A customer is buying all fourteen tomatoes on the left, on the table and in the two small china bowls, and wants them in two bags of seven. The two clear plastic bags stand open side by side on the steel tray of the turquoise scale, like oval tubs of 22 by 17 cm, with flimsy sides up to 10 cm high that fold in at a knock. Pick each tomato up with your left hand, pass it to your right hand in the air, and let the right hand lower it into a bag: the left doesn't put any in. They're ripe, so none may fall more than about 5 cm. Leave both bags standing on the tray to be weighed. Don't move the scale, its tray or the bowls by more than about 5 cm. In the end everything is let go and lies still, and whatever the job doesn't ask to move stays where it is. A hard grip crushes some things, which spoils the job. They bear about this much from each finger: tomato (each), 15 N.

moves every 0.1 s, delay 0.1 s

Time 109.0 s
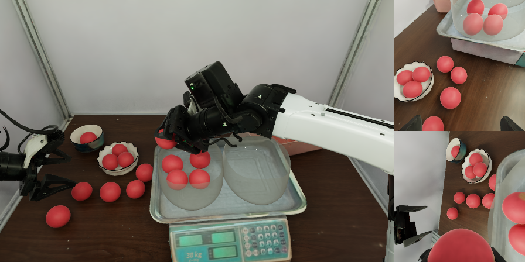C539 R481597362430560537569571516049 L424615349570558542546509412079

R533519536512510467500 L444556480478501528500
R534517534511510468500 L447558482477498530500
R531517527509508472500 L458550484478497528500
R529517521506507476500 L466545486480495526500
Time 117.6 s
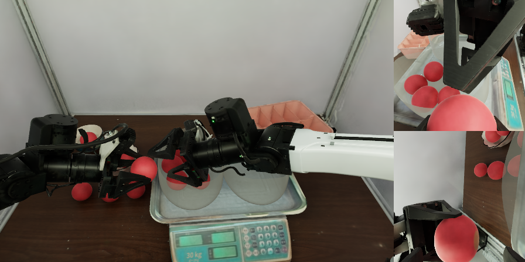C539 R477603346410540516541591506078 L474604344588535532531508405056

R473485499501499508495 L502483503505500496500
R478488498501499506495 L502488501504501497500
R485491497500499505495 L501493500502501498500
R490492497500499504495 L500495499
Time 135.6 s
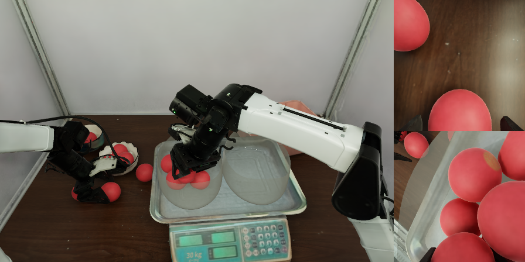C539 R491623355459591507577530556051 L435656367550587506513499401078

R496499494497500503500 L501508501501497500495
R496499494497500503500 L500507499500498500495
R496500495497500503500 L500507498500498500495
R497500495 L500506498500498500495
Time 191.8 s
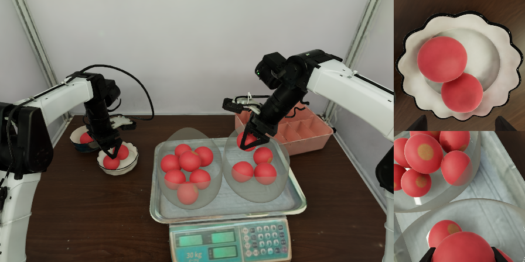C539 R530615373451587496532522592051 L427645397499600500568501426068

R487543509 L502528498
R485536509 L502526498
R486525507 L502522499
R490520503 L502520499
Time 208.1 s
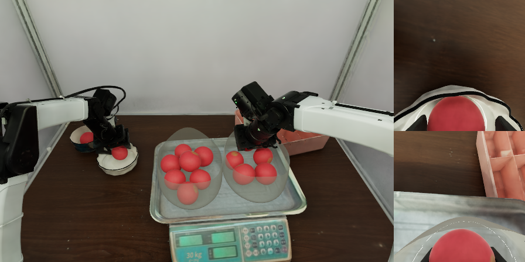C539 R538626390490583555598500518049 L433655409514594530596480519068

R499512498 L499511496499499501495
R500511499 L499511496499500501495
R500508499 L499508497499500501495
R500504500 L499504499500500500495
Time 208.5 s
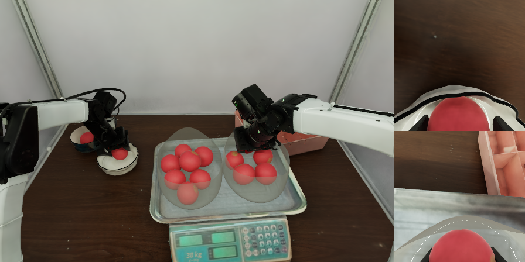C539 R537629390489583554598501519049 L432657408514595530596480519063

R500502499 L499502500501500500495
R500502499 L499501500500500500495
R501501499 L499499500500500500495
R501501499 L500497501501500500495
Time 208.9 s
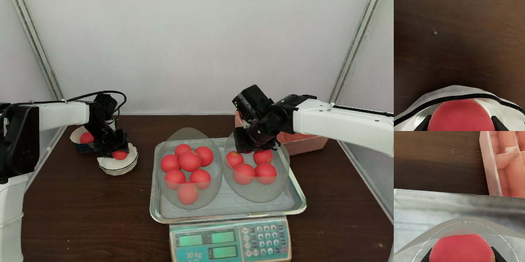C539 R537629390488583554598502519049 L432658408513595529596480519056

L500497501501500500495
L500497501501500500495
L500497501501500500495
L500497501
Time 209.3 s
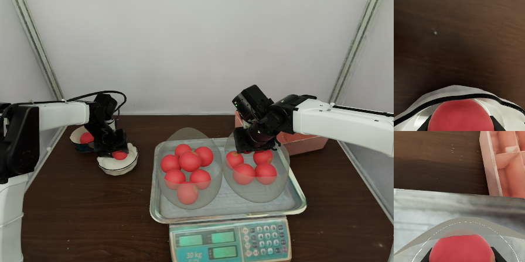C539 R537629390488583554598502519049 L432658408513595529596480519051

L500497501
L500497501
L500497501
L500497501
L500497501
L500497501
L500497501
L500498501
L500498501
L500498501
L500498501
L500498501
L500498501
L500498501
R500500499500501500508 L499495501
R500500500500501500508 L499491501
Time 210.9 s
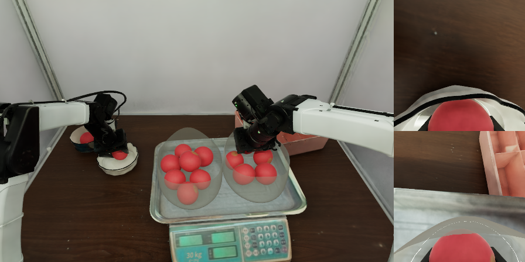C539 R537629390488583554598502519050 L432658408513595530596480519050

R501495496500501500507 L498483501
R501490493 L497474500
R502476486 L496461500
R503463480 L495448500
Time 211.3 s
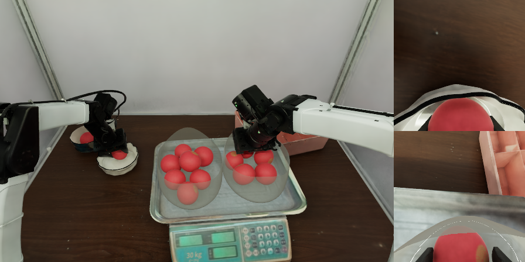C539 R538629390488584553598501519057 L432657408513595529596481520050

R505448479 L494438499502502499500
R502435480 L493434495502504498500
R493430481502500507500 L497445487508513497500
R487433479501500511500 L503457480515522495500
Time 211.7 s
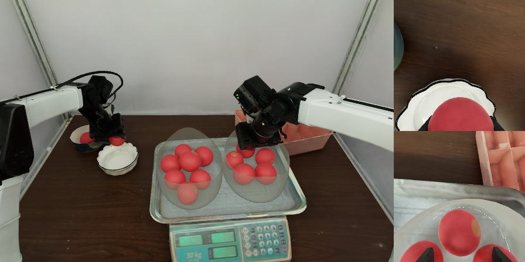C539 R539620386490586551598500519057 L432641410514593534596480517050

R479445471497499516523 L510466471521530494500
R470454465494497521523 L518467471527536492500
R462462461493496525515 L527462474533540490500
R458463461492496529500 L533458474536542489500
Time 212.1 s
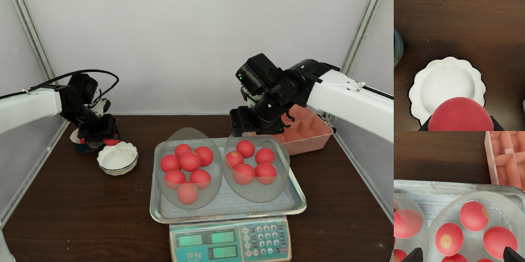C539 R533608380480586547597512520079 L433632399526586543597476490050

R455464462493497531500 L541455466537543488500
R453464463493497533500 L546452459538543488500
R450467464493497534500 L551451449537543488500
R449472465493496534500 L558450440537543488500
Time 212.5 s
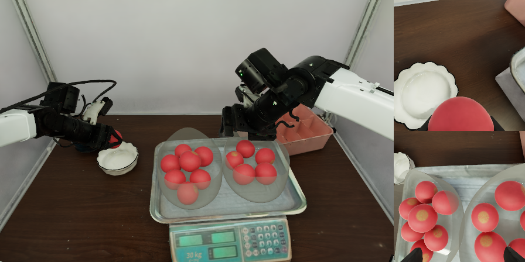C539 R523603370461583539592534519080 L440623386549568554584478451050

R447474467492496534500 L562451434534542489500
R446473468493496535500 L561455430532539489500
R446470468493496536500 L557459431527535491500
R446468468494496536500 L552465432524531492500
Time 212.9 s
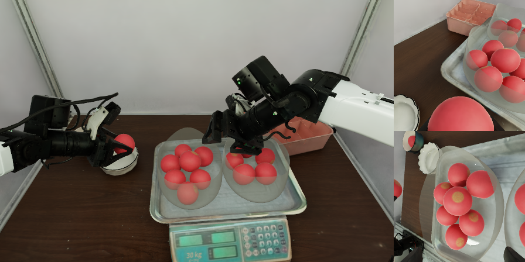C539 R511603360442576529581556516080 L457610367573547549558494419050

R446464468494495537500 L544471443519525493500
R445462468494495538500 L537478452515520494500
R445462469494495538500 L526486468510513496500
R445461470494496537500 L518491480507509497500
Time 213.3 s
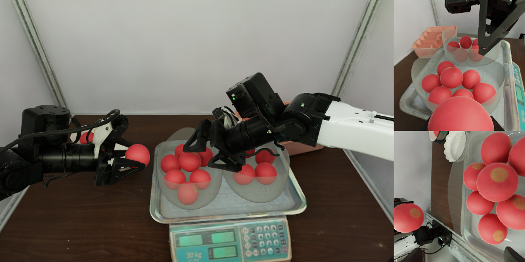C539 R498604351424562521565575511080 L471601348587533536536507407050

R449461475496496533500 L510496492505504498500
R454462481498497529500 L506499499503502499500
R459470489500497522500 L505500501502502499500
R462482495500498516500 L504499501
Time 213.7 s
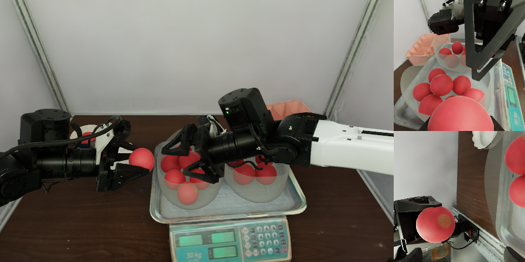C539 R485599345412544517546589507080 L473599344589531534533511406050

R463491497500498511500 L505499501502502499500
R463490498501498510500 L505499501502502499500
R463481499503498511495 L504500501
R461478498504498511495 L506497498501504498500
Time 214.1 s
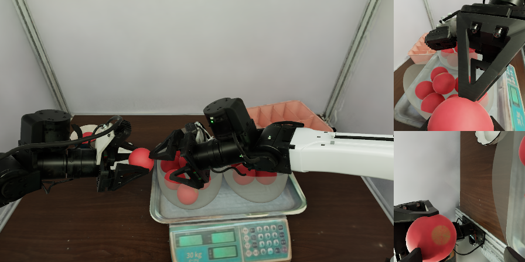C539 R478604346411543516544590503079 L472600345587532537535511407050

R463480496504497511495 L507495495501506498500
R469486493503497508495 L509492493502508497500
R480488494503498506495 L508492494502507497500
R488488495502499505495 L507491495502506497500
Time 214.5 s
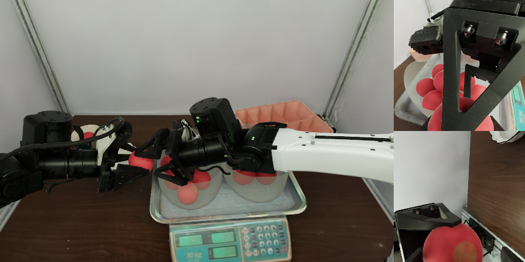C539 R470602346409538514539592506072 L473602345587533536534511407050

R491486496502500505495 L504491498502503497500
R492486497502500505495 L502491500502501498500
R492486497502500505495 L501492501
R492487497502500505495 L501493501
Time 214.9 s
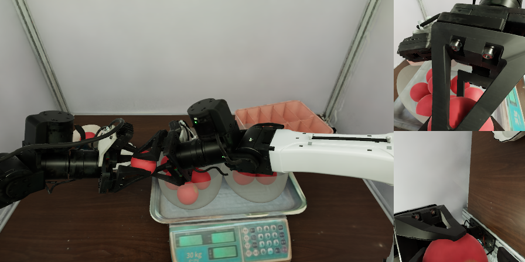C539 R469602346408537514538592506066 L474601344589531533531511406050

R493488497502500504495 L500494501
R494491498501500503495 L500495502
R496494499501500502495 L499498502
R498496500500500502495 L498501502
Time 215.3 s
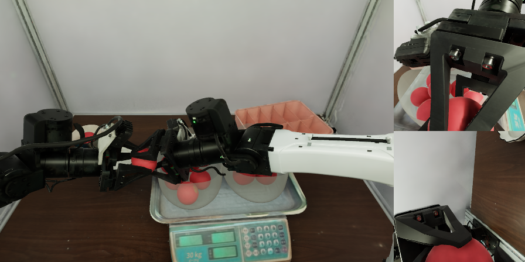C539 R467600345407535515536593507060 L475599344590529532530512405050

R500498500500500501495 L498503502
R500499500500499501495 L498504502
R501500500500499500495 L498504502
R501500500500499500495 L498504502
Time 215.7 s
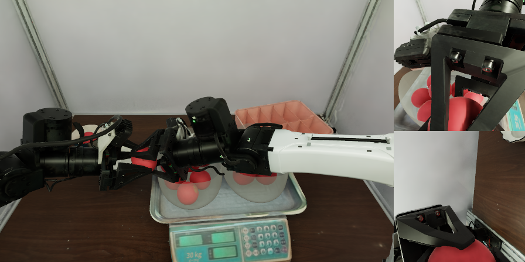C539 R467599345407534515535593508054 L475598344590529532530512405050

L498503502
L498503502
L498503501
L498503501
L498503501
L499503500
L499503500
L499503500
L499503500
L499503500
L499503500
L499503500499500501522
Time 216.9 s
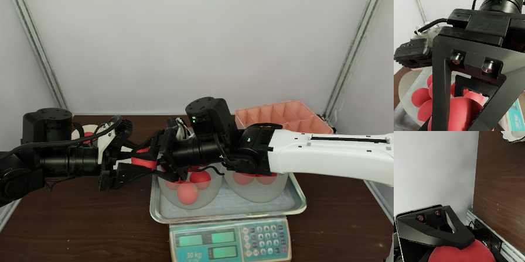C539 R467599345407534515535593508052 L475599344590529532530512405050

L499503501499500501522
L499502500499500500515
L500502499
hold
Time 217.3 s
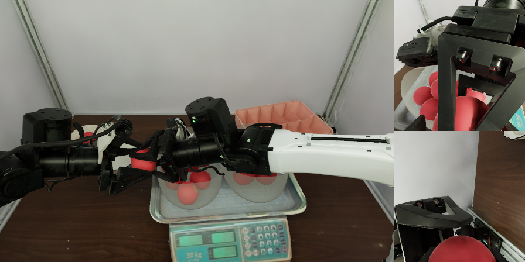C539 R467599344407534514535593508052 L474599345589529534532513406071

L500502499
R509497500 L492499496
R517494499 L483496493
R533493502499504495500 L465498503498500501500
R549487506498507492500 L451501514496498503500
R559483513497511488500 L445512538493495506500
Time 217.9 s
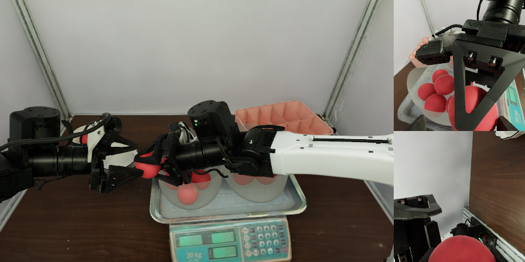C539 R470602344409538514539592505052 L467597346588529537535512407071

R562485521497514485500 L449521548490497508500
R562496526496516480500 L455529554488498509500
R560505528495517477500 L457537558486498509500
R560504528495517476500 L456537556486496509500
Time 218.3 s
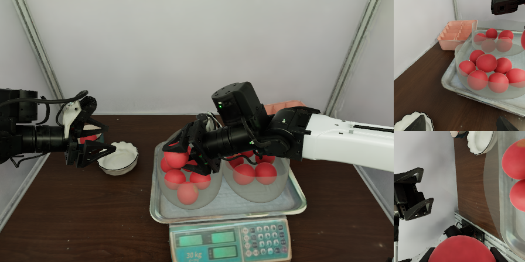C539 R487600350417551521551586495052 L447601366579539547548508412071

R562500527495517476500 L455529556488494509500
R563499526495517475500 L455528558487492510500
R564502526495517474500 L454532560485490511500
R564509526494517473500 L451540560482486514500
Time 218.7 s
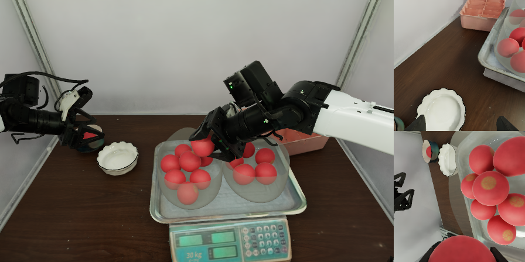C539 R503600359433567530565574481052 L431609387570552549556503417071

R565517525492517471500 L448544560480482516500
R566519525491517470500 L448548559477478518500
R567515523491516471500 L446550558475475520500
R565512521492515472500 L449552551472471521500
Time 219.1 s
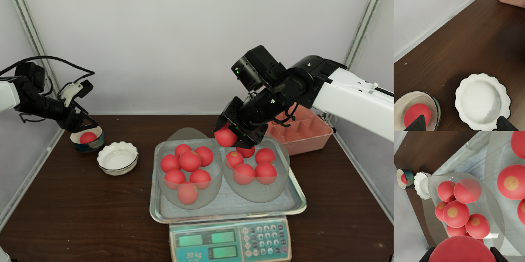C539 R518602368455582534575556465052 L416619409552568551569501428071

R564511518492515473500 L451555543469468522500
R554509512494512476500 L461551525470469520500
R544507506495509480500 L470545512472472518500
R532505500496505485500 L485537495476479514500
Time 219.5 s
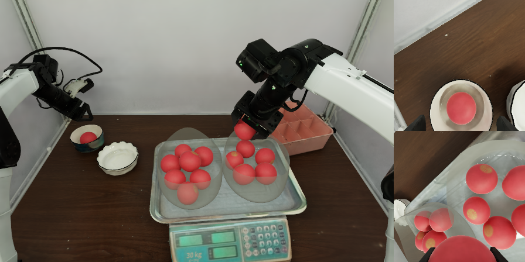C539 R533605375476591533579538452052 L400630428522586547586505450071

R523501498498503490500 L493527489480484510500
R518499498499502493500 L498521483484490506500
R515499499500502494500 L500515484488494503500
R514498500500502494500 L502514485490496502500
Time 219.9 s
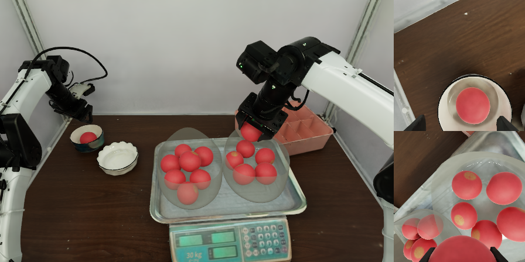C539 R536606375482593531580532449052 L397635429508592538592508462071

R513498500501502495500 L504512489492498501500
R512498500501501495500 L505511493494499501500
R508499500500501497500 L505512493495499500500
R505499499 L506513493495500500500
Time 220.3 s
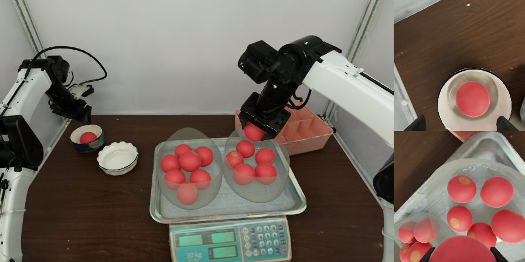C539 R539606375486594532580529448052 L396635428506594535593508464071

R502499500 L505509495496500500500
L502497500
R498499500 L500493502
R498499500 L499498501
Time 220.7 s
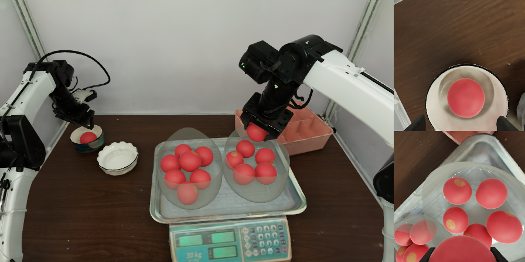C539 R540606375488594531580528447052 L398639426506595530593506463071

R498499501 L499498501
R498499500 L499498501
L499498501
hold
hold
